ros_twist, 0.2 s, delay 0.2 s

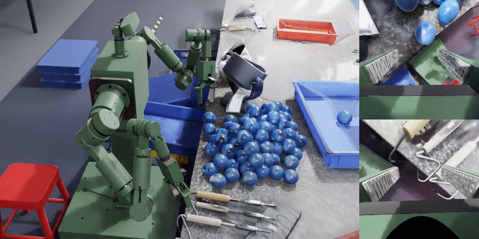R 314 -444 38, 30 -2 -95, 61 -77 21, 85. L 369 216 75, 4 -41 -91, -63 -71 30, 85. Camera 410 -1499 1141, -9 82 -56, 99 10 0

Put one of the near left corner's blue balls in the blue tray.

right_twist: {linear: {x: 0.000, y: 0.000, z: 0.000}, angular: {x: 0.00, y: 0.00, z: 0.00}}
right_gripper: {position: 0.085}
left_twist: {linear: {x: 0.005, y: -0.031, z: 0.005}, angular: {x: 0.07, y: -0.14, z: -0.04}}
left_gripper: {position: 0.085}
